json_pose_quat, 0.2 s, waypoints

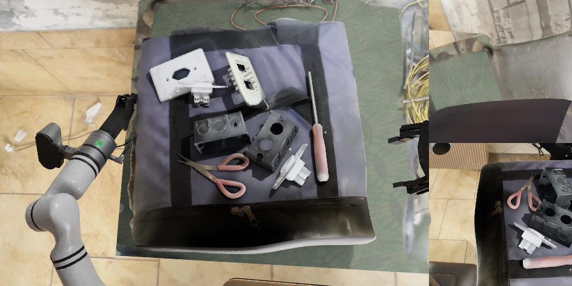R 307 -157 528, -3 59 -81, 100 5 0, 61. L 496 337 314, 82 -20 -54, 47 -31 83, 0. Camera 156 0 1202, 25 17 -95, 4 -99 -16
{"right": {"position": [0.307, -0.157, 0.528], "rotation": [0.224, -0.656, -0.688, -0.213], "gripper": 0.061}, "left": {"position": [0.496, 0.337, 0.314], "rotation": [0.348, 0.737, 0.475, 0.332], "gripper": 0.000}}

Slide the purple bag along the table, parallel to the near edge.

{"right": {"position": [0.306, -0.157, 0.528], "gripper": 0.062}, "left": {"position": [0.489, 0.292, 0.308], "rotation": [0.364, 0.747, 0.464, 0.308]}}
